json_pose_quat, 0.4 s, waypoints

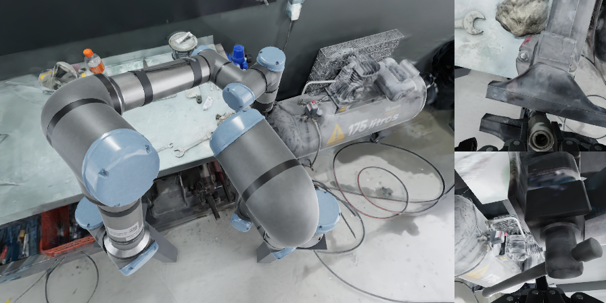R 263 -243 12, 87 -46 -19, 9 -24 97, 0. L 337 -165 171, 0 0 -100, 54 -84 0, 26. Camera -200 -42 957, 47 -1 -88, 0 -100 2
{"right": {"position": [0.263, -0.243, 0.012], "rotation": [0.515, 0.692, 0.342, 0.372], "gripper": 0.000}, "left": {"position": [0.337, -0.165, 0.171], "rotation": [0.002, -0.959, -0.284, 0.001], "gripper": 0.026}}

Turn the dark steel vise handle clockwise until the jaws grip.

{"right": {"position": [0.231, -0.144, 0.010], "rotation": [0.509, 0.697, 0.339, 0.374]}, "left": {"position": [0.337, -0.164, 0.171], "gripper": 0.000}}
